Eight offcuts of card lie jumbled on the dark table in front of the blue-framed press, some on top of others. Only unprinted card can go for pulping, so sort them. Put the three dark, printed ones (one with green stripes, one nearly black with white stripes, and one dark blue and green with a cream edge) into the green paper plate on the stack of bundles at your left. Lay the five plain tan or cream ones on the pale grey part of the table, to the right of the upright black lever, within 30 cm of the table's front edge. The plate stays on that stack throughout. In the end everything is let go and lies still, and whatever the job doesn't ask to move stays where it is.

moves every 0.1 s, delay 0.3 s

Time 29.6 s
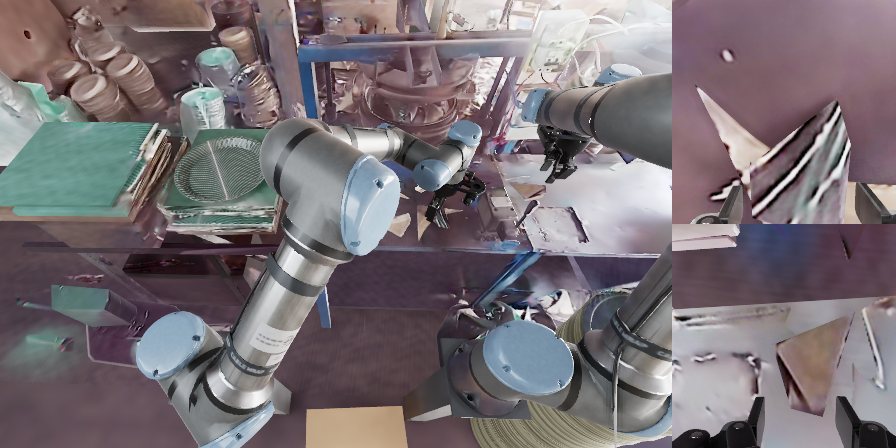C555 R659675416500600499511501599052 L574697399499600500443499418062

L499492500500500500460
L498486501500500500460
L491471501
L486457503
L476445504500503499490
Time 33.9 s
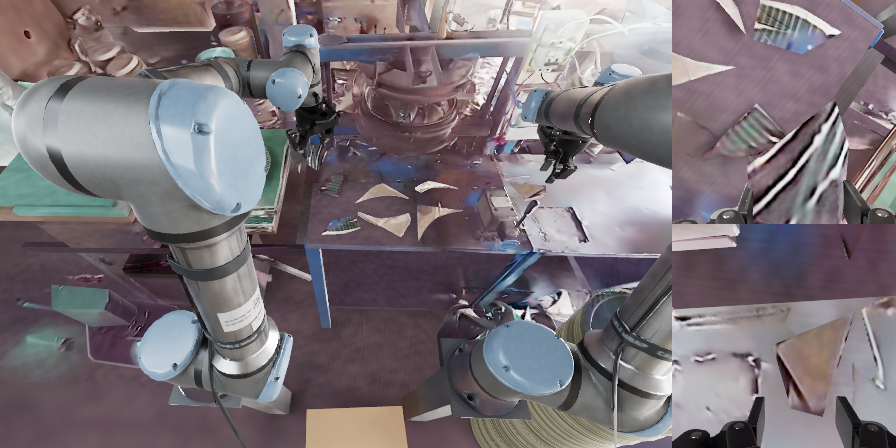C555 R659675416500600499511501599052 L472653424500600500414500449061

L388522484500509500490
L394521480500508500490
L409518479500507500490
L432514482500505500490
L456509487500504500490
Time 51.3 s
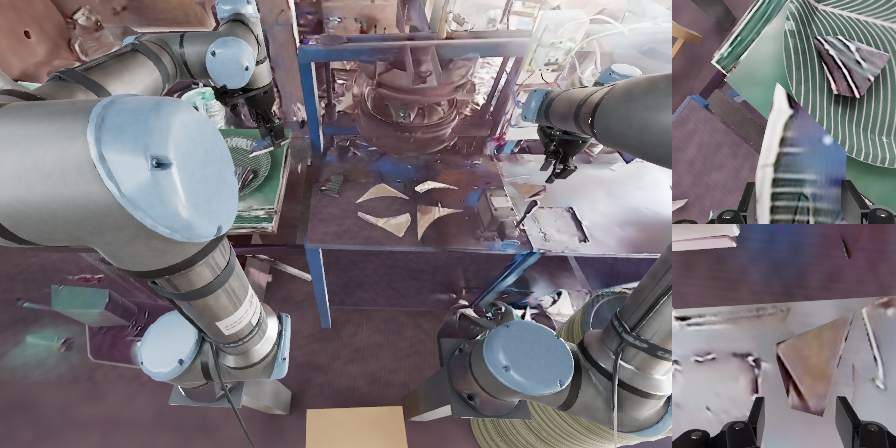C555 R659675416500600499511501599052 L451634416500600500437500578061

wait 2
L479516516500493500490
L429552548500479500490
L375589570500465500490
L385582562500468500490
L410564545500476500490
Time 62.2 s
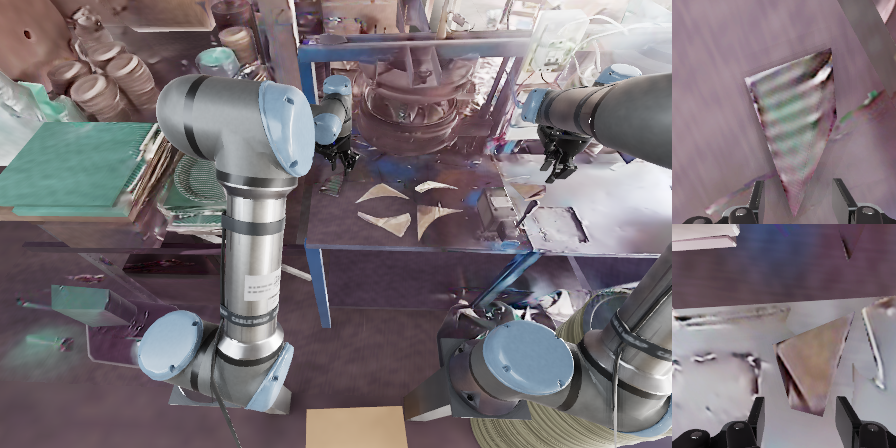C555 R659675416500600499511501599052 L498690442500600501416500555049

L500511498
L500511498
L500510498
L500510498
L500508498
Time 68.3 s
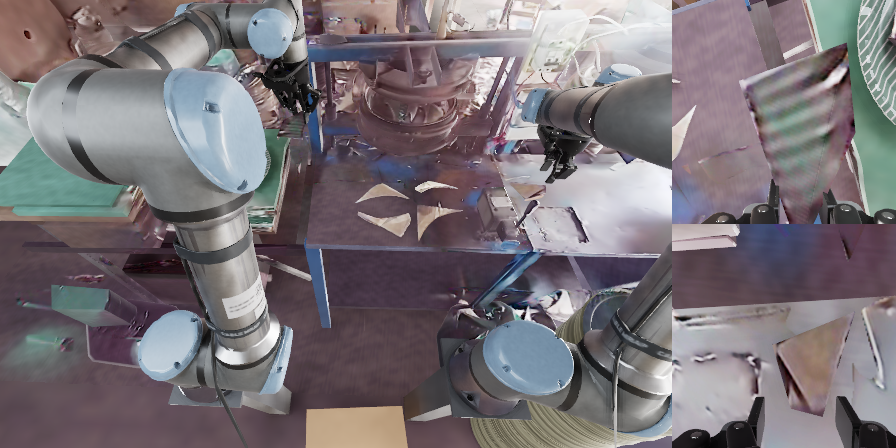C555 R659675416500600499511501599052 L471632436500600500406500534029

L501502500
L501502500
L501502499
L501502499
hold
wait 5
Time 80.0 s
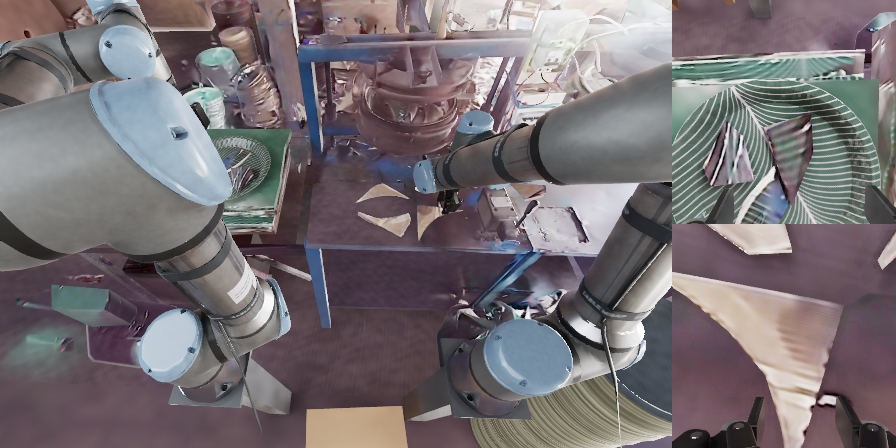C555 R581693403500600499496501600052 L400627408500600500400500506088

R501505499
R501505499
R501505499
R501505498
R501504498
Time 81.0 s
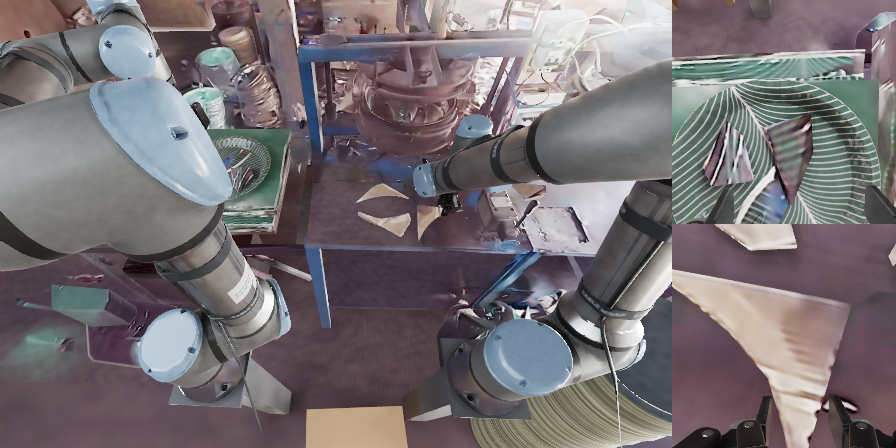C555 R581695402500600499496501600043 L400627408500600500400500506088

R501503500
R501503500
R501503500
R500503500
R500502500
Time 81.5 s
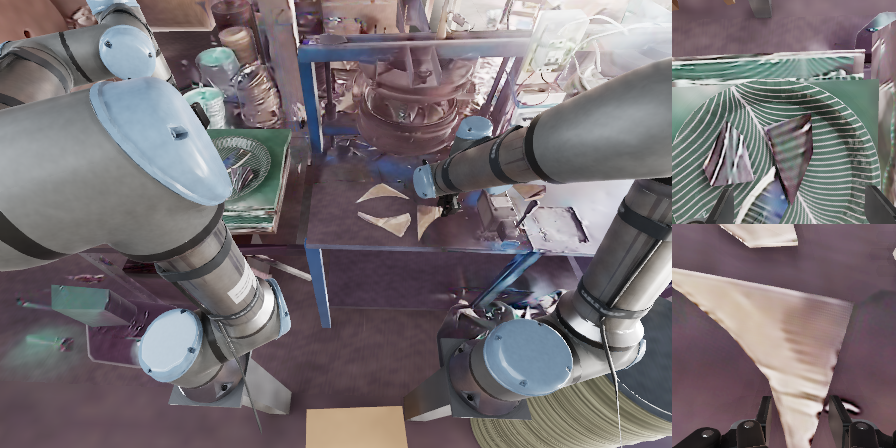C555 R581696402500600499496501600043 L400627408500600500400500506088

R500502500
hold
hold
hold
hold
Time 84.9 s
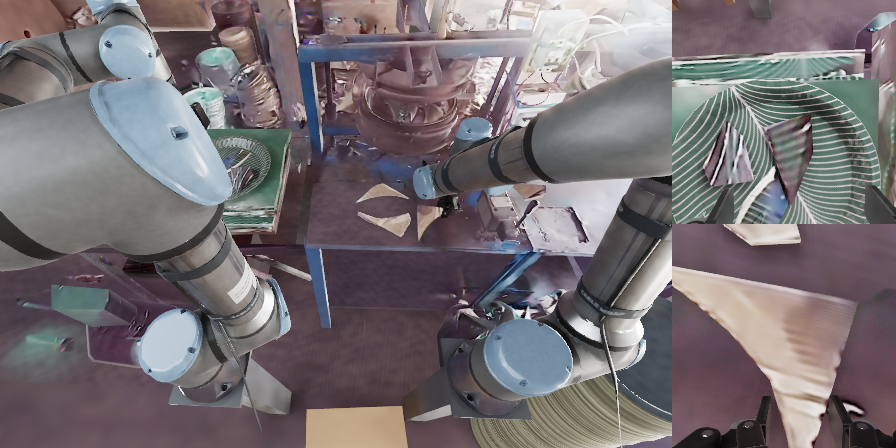C555 R581697402500600499496501600043 L400627408500600500400500506088

hold
hold
hold
hold
hold
hold
R500501500
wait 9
R500500500500500500492
R500500500500500500492
R500500500500500500492
hold
hold
hold
hold
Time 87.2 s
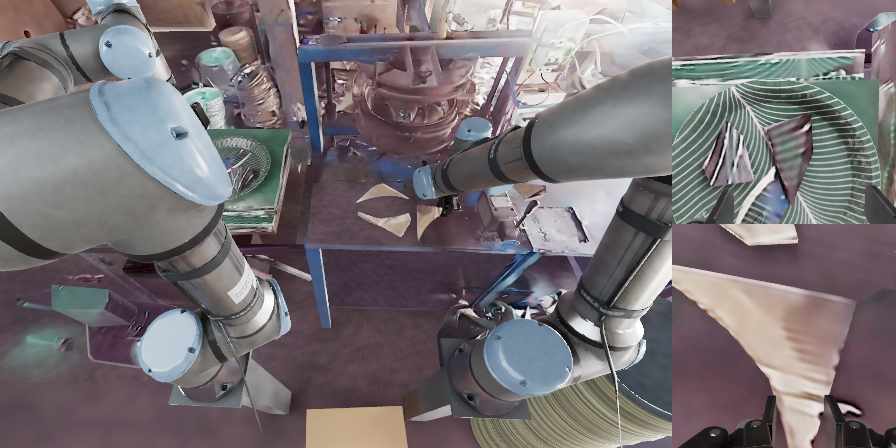C555 R581697402500600499496501600035 L400627408500600500400500506088

hold
hold
hold
hold
hold
hold
hold
hold
R500501500
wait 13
R500499499
R500497499
R501492499500500500464
R501487498500500500464
R503472495500500500464
R504459493
R508441486500504500490
R512427481501508500490
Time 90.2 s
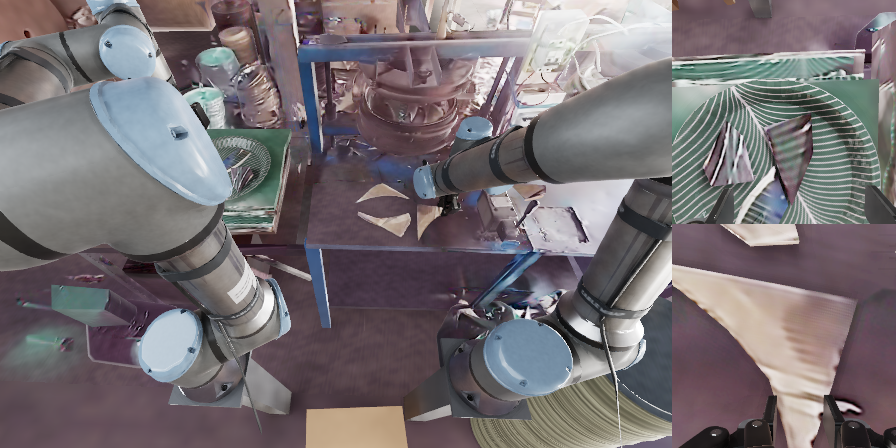C555 R581695402500600499496501600035 L400627408500600500400500506088

R515418475501512500490
R513434479501510500490
R514432476500512500490
R516430473500513500490
R518423469500514500490
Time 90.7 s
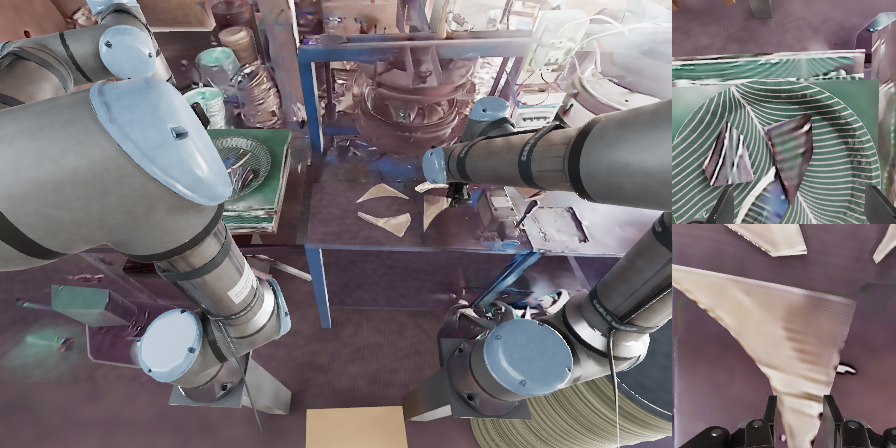C555 R584676397500600500503500600035 L400627408500600500400500506088

R520417465500516500490
R516435472500512500490
R517434470500513500490
R518432468500513500490
R520425465500515500490
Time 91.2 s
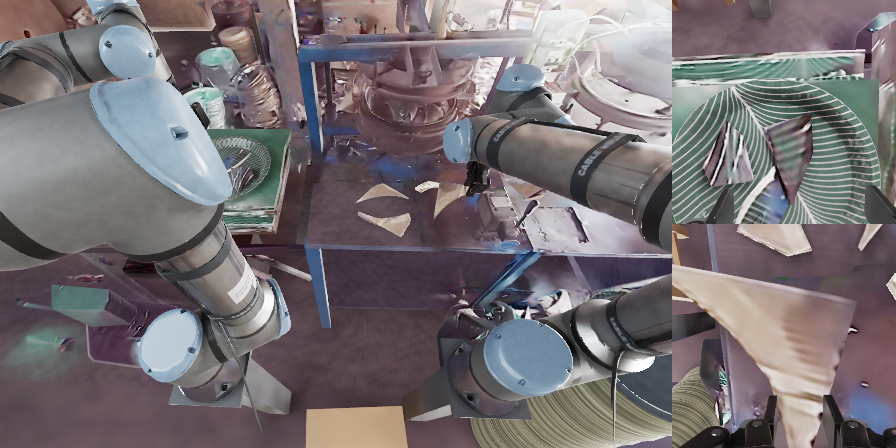C555 R589655388500600499516501599035 L400627408500600500400500506088

R516440472500512500490
R511457479500508500490
R507475487500505500490
R503487493
R502493497
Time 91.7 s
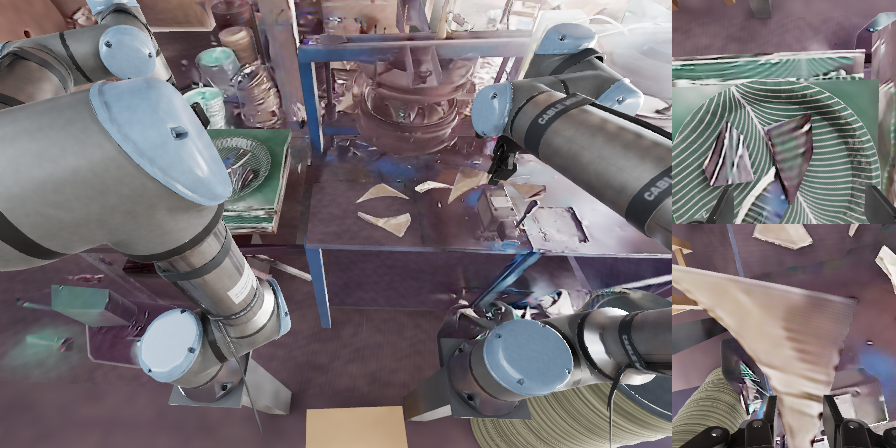C555 R594636380500600499529501596035 L400627408500600500400500506088

R501496498
R501498499
hold
hold
hold
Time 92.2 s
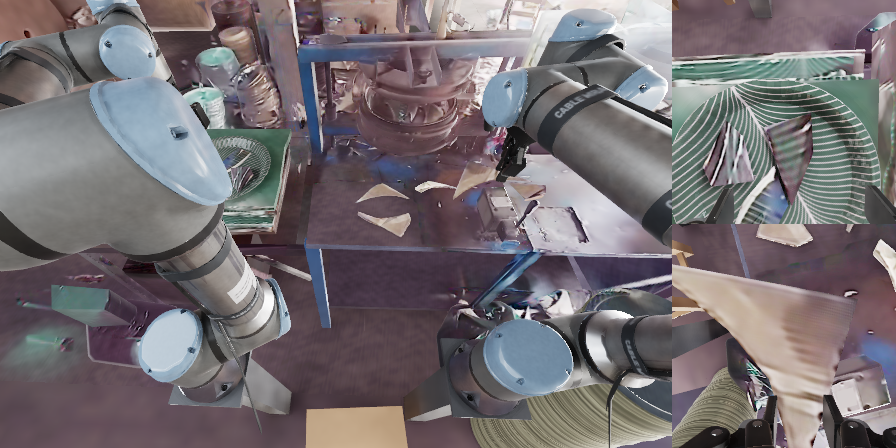C555 R595632378500600499531501595034 L400627408500600500400500506088

hold
R504503505
R519509516500502500490
R543519532500506500490
R575532547500510500490
R610549556500515500490
R596543545500512500490
R624557542500515500490
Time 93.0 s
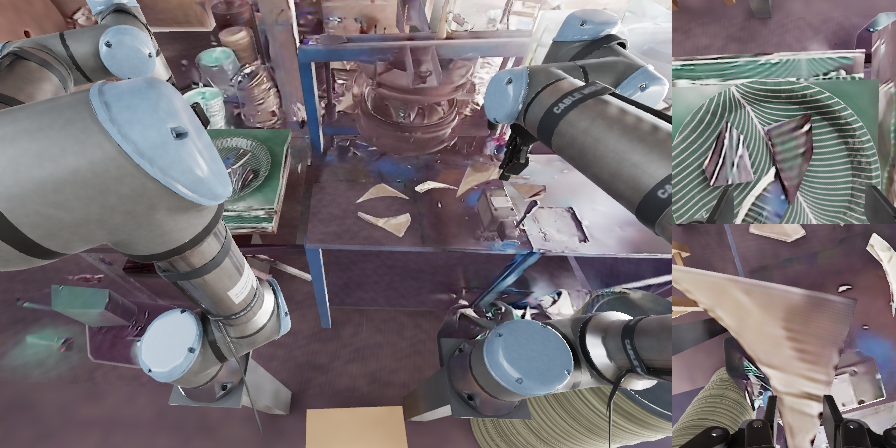C555 R601635383500600499534501594034 L400627408500600500400500506088

R595545527500511500490
R626562520500514500490
R598549512500510500490
R629569501500513500490
R600555497500510500490
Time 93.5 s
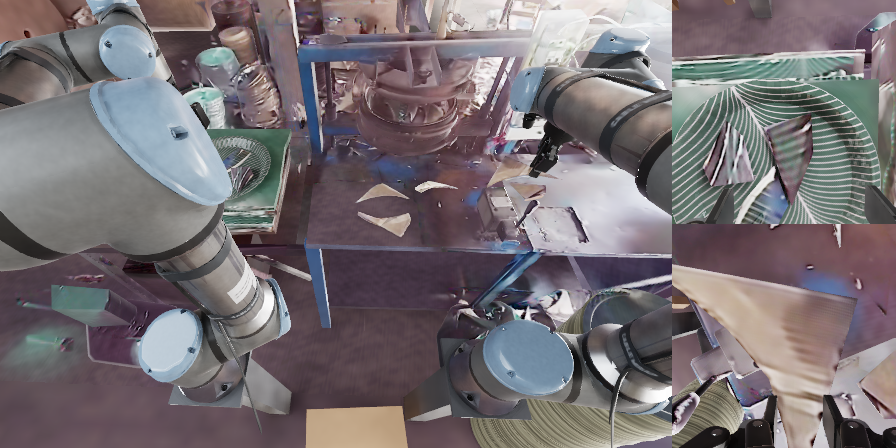C555 R633649395500600499547501588034 L400627408500600500400500506088

R627573483500512500490
R597557483500509500490
R617572468500511500490
R588556473500509500490
R598565460500510500490
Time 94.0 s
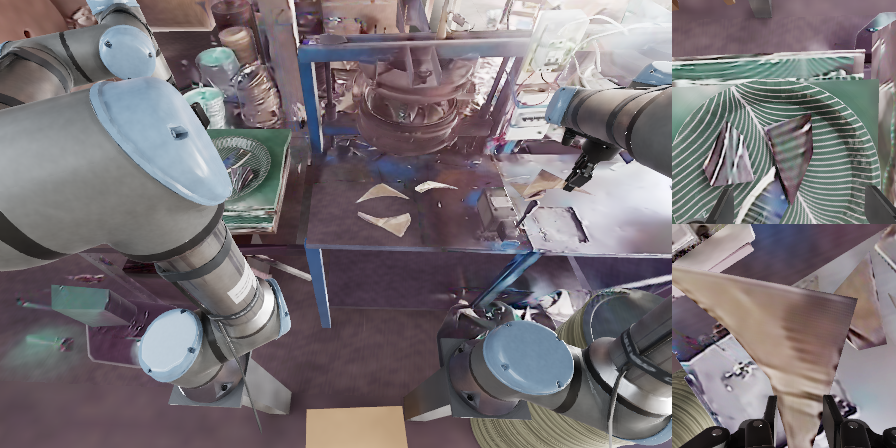C555 R668668395500600499557501582034 L400627408500600500400500506088

R594566455500510500490
R580558457500508500490
R558543467500506500490
R535527479500504500490
R518515488
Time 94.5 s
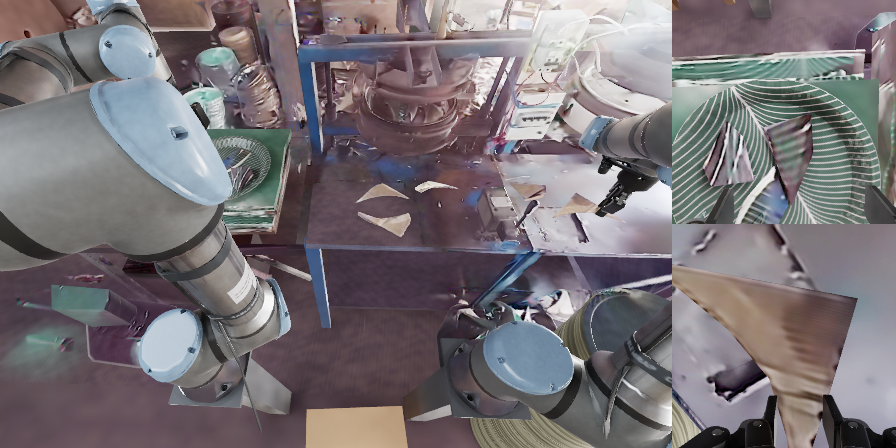C555 R697686384500600499565501576034 L400627408500600500400500506088

R509508494
R504504497
R502503499
R501502500500500500471
R500501501500500500478
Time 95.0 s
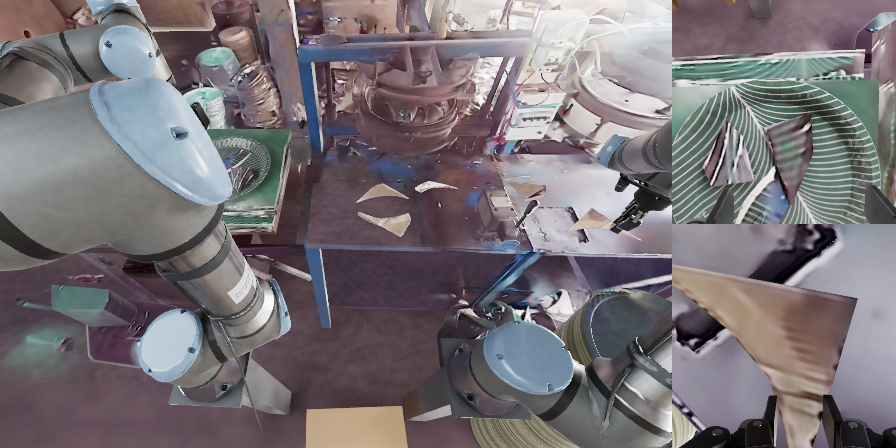C555 R706693378500600500568501573029 L400627408500600500400500506088

R499500501500500500485
R499500501500500500492
hold
hold
R498499501500501500540
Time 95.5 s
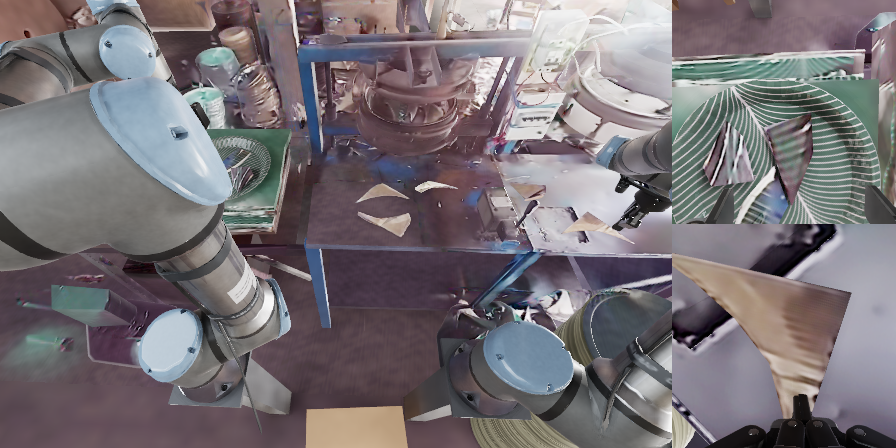C555 R706693378500600500568501573000 L400627408500600500400500506088

R498498501500502500540
R497498501500503500540
R498498501500503500540
R497498501500502500538
R497498501500501500525
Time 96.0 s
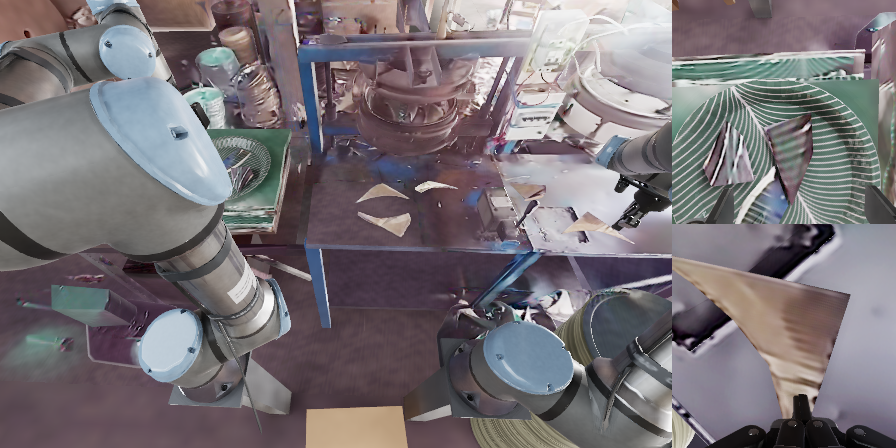C555 R706693379500600500569501573013 L400627408500600500400500506088

R497498501500500500512
R497498501500500500511
R498498500
R499498500
hold
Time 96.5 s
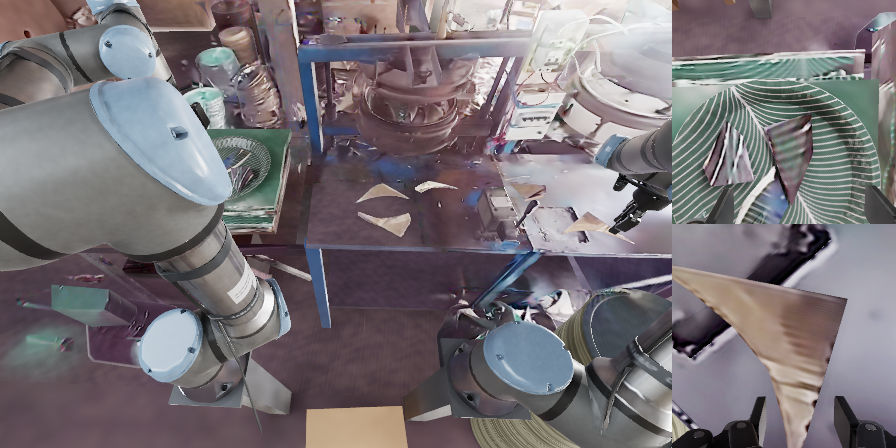C555 R705693379500600500570500571052 L400627408500600500400500506088

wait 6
R500503499500500500491
R500504499500500500491
R500506500500500500491
R500507500
R500508500
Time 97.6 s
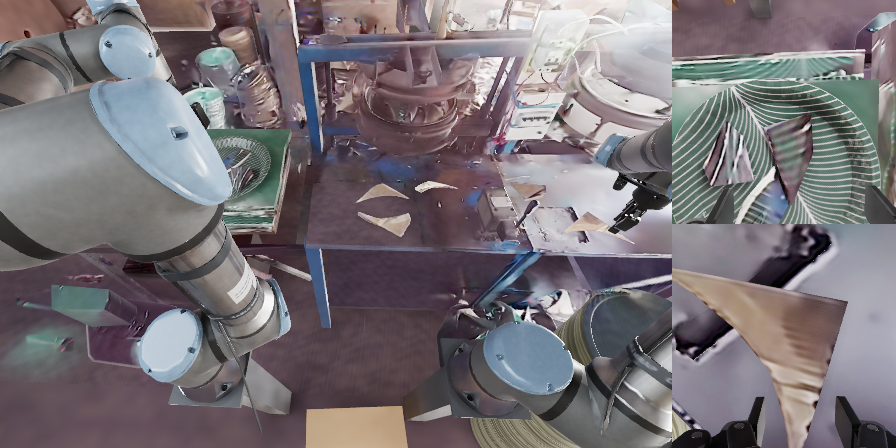C555 R704693379500600500570501571051 L400627408500600500400500506088

R500508500
R500508500
R500506500
R500506500
R500506500
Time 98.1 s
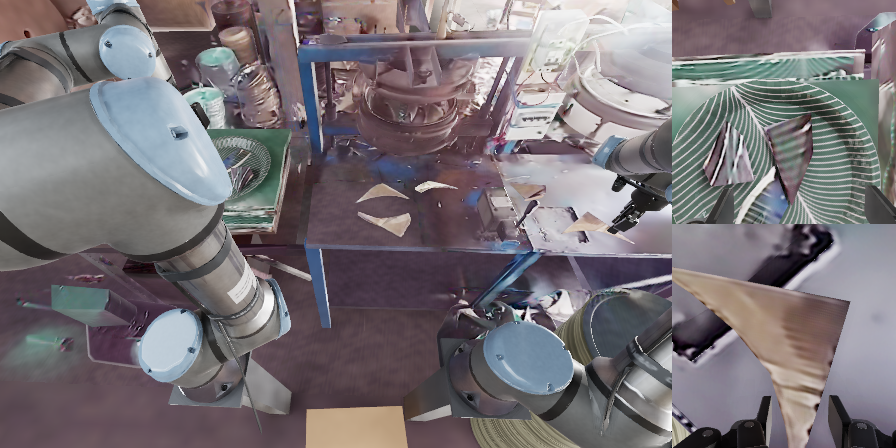C555 R704694379500600500570500571042 L400627408500600500400500506088

R500506500
R500506500
R500506500
R500505500
R500505500
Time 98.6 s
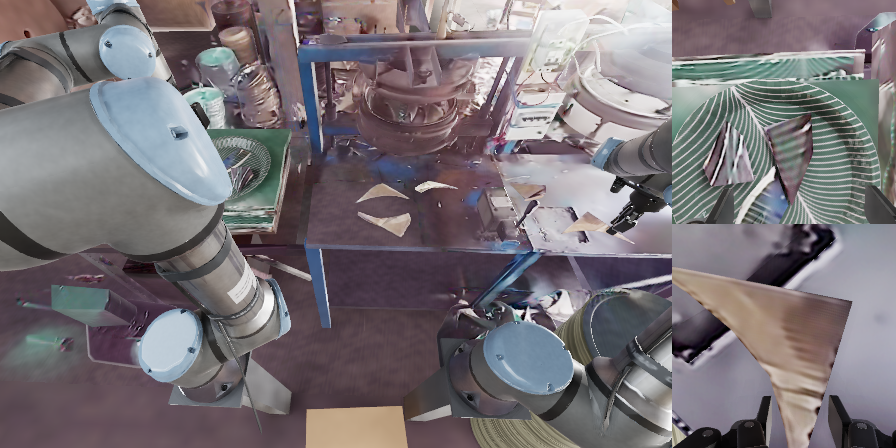C555 R704695379500600500570500571042 L400627408500600500400500506088

R500505500
R500505500
R500505500
R500505500
R500505500
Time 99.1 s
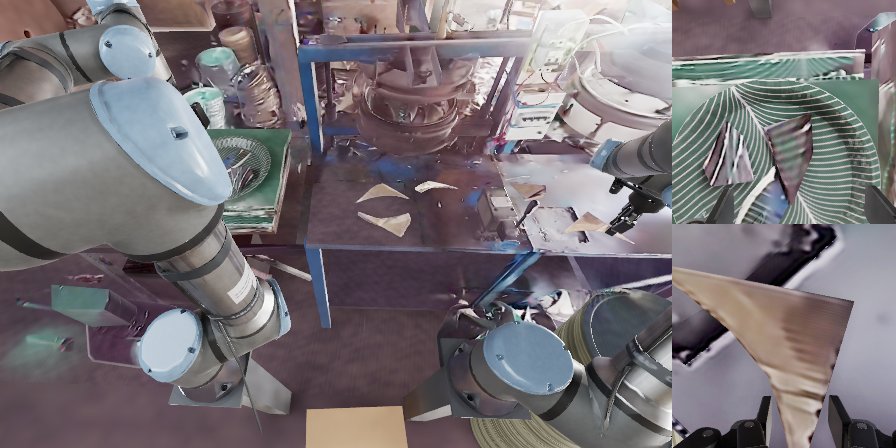C555 R704696379500600500570500571042 L400627408500600500400500506088

R500505500
R500504500
R500504500
R500503500
R500503500
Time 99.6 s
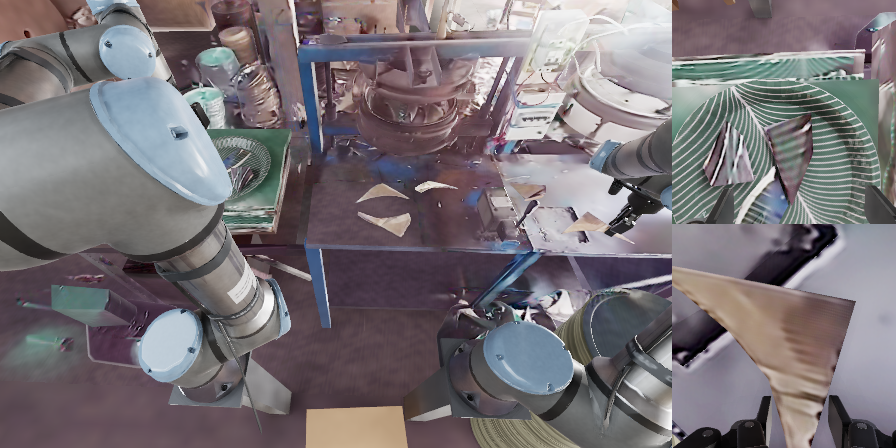C555 R704697379500600500570500571042 L400627408500600500400500506088

R500502500
hold
hold
hold
hold
hold
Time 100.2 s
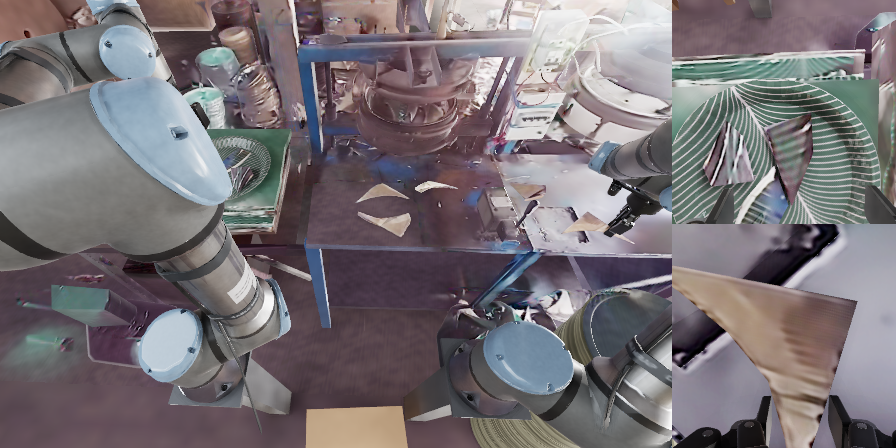C555 R704698379500600500570501571042 L400627408500600500400500506088

hold
R500500500
hold
hold
hold
hold
R500498500
R500495500
R500495500
R500497500
R500497500
R501499501
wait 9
R499500499500500500492
R499500499500500500492
R499500499500500500492
hold
hold
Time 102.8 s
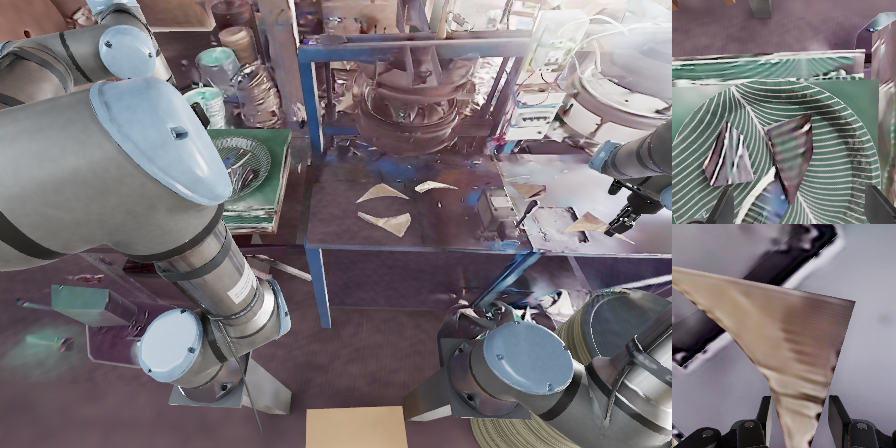C555 R705697379500600500570500571042 L400627408500600500400500506088

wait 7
R501501501
hold
hold
hold
R500502500
hold
hold
hold
hold
R500499500500500500508
R500496500500500500508
R500497500500500500508
R500498500500500500508
R500499500
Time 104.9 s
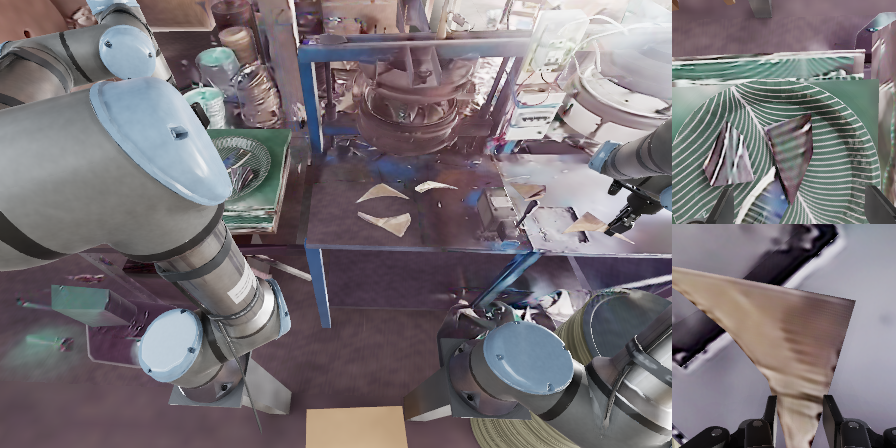C555 R704697379500600500570500571035 L400627408500600500400500506088

hold
R500500500
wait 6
R500501500
hold
hold
hold
hold
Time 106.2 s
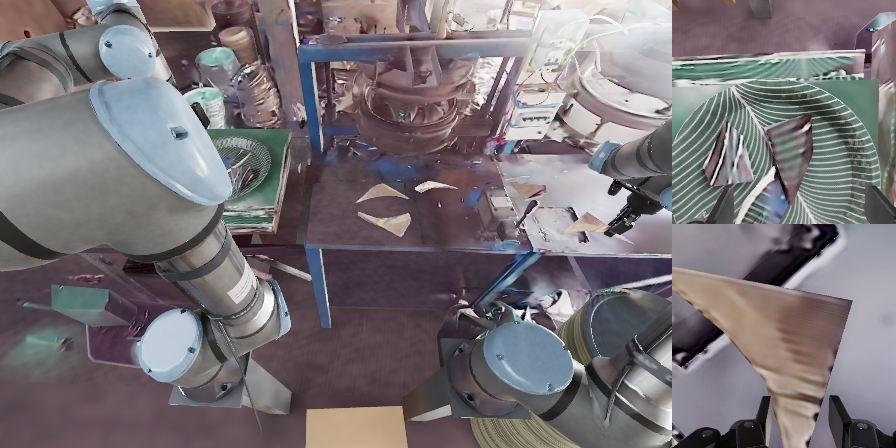C555 R704697379500600500570500571043 L400627408500600500400500506088

hold
hold
R500499500
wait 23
R500501500
hold
hold
hold
hold
hold
hold
hold
hold
R500501500500500500492
R500500500500500500492
R500500500500500500492
hold
hold
hold
hold
hold
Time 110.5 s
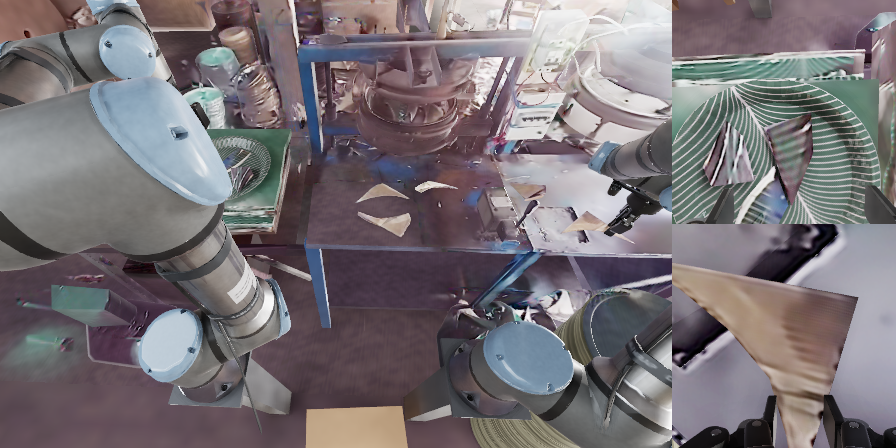C555 R704698379500600500570500571035 L400627408500600500400500506088

hold
hold
hold
hold
R500501500
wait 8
R499499500
R499497500
R499493500500500500464
R499488501500500500464
R501485502500500500464
R502483504
R503485505
R502489504
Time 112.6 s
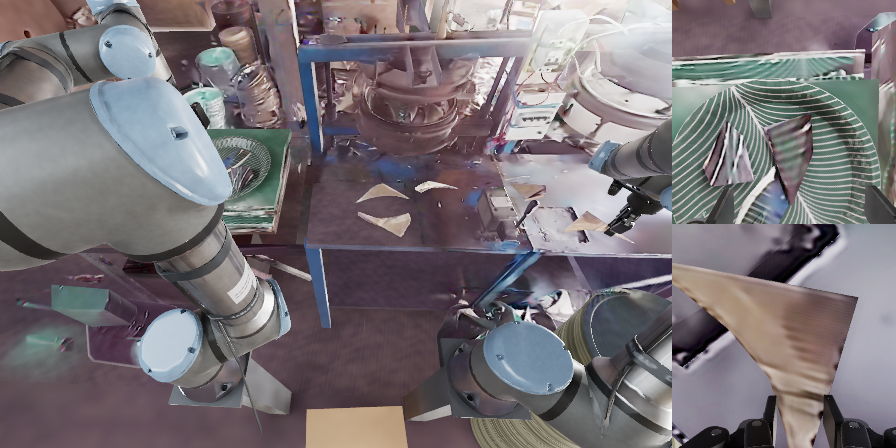C555 R704697379500600500570501571034 L400627408500600500400500506088

R502492503
R501495502
R501496502
R501496502
R501497502
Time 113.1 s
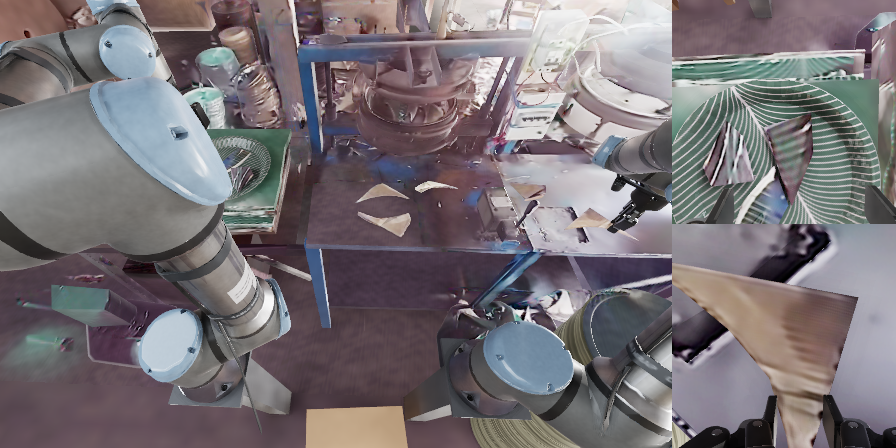C555 R705694380500600500570501571034 L400627408500600500400500506088

R500497501
hold
hold
hold
hold
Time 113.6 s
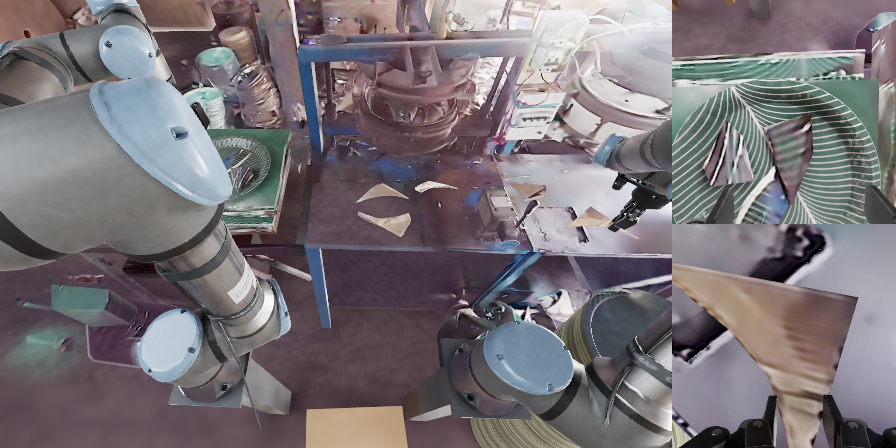C555 R705693380500600500570500571034 L400627408500600500400500506088

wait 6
R500506500
R501510500
R501512500
R500512500
R500509500500500500514
R500506500500500500511
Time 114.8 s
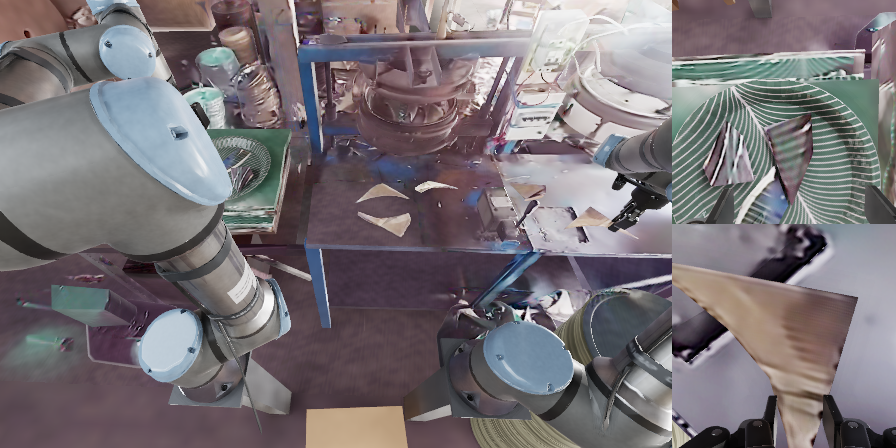C555 R705694380500600500570500571034 L400627408500600500400500506088

R500503500500500500511
R500502500500500500511
R500494500500500500509
R500488500
R500472500
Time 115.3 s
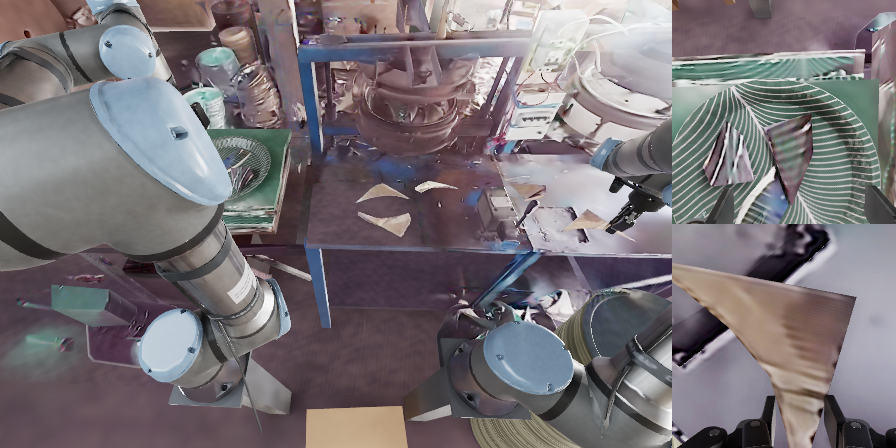C555 R705696380500600500570500571046 L400627408500600500400500506088

R501456501
R502436501500493496500
R502422501499486492500
R502412501499479488500
R501429500499482490500
